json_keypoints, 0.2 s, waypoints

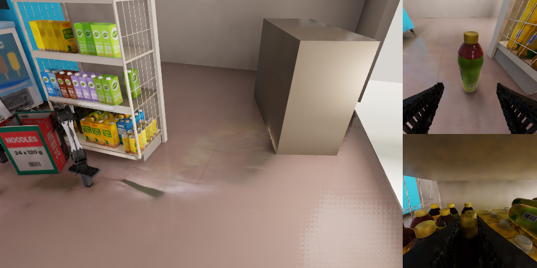R 397 -122 257, 97 -5 23, -4 -100 -4, 30. L 377 323 69, 90 -23 -38, -25 -97 0, 94. Camera -907 -1571 1074, 80 27 -53, 32 -95 0
{"right": {"points": [280.6, -116.1, 229.5, 398.1, -97.1, 258.5, 396.2, -146.8, 256.4]}, "left": {"points": [269.9, 351.0, 114.3, 363.2, 268.2, 68.9, 391.7, 378.1, 68.9]}}

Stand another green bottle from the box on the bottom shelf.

{"right": {"points": [288.0, -112.2, 214.3, 406.4, -92.1, 235.9, 405.4, -136.9, 236.8]}, "left": {"points": [269.7, 350.9, 114.3, 362.8, 267.8, 68.9, 391.5, 378.1, 68.8]}}
